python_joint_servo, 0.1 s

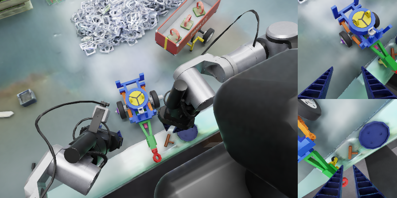R joints -64 -41 71 -119 -67 77 44, 221 -10 96, -5 17 -98, -70 -71 -9, 23. L joints -8 76 -21 -139 55 53 77, 313 185 153, 40 -41 -82, -71 -71 0, 65. Camera 92 151 918, 31 -17 -94, -48 -88 0
right.servo_j([-1.125, -0.710, 1.237, -2.077, -1.172, 1.342, 0.774])
right.gripper.move(0.023)
left.servo_j([-0.131, 1.329, -0.375, -2.419, 0.957, 0.930, 1.339])
left.gripper.move(0.065)

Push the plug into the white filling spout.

right.servo_j([-1.091, -0.704, 1.263, -2.047, -1.136, 1.309, 0.765])
right.gripper.move(0.024)
